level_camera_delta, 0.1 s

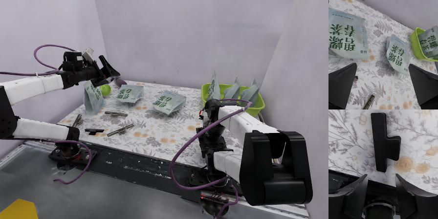R 186 536 440, -3 96 27, 100 0 10, 46. L -270 326 752, 46 22 86, 78 -56 -27, 94. Camera 576, 0 57 82, 100 1 0

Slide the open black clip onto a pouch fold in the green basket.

R500516501499499500501 L500500500
